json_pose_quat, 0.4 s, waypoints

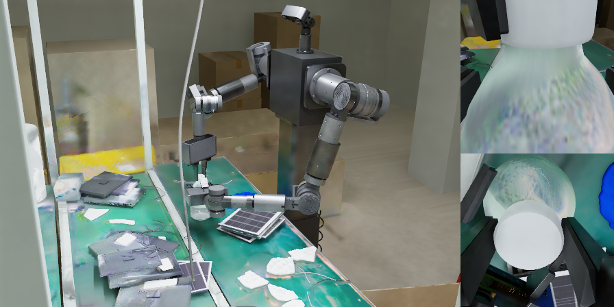R 429 -30 179, -1 0 -100, -88 -47 0, 34. L 430 -28 136, -9 -99 -8, -100 9 1, 70. Camera 951 1735 944, -32 -88 -34, -94 35 0
{"right": {"position": [0.429, -0.030, 0.179], "rotation": [0.000, 0.857, -0.516, -0.004], "gripper": 0.034}, "left": {"position": [0.430, -0.028, 0.136], "rotation": [0.502, 0.497, -0.543, 0.453], "gripper": 0.070}}

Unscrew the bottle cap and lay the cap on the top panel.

{"right": {"position": [0.429, -0.030, 0.181], "rotation": [-0.001, 0.966, -0.257, -0.002], "gripper": 0.000}, "left": {"position": [0.429, -0.027, 0.132], "rotation": [0.501, 0.499, -0.545, 0.451], "gripper": 0.030}}
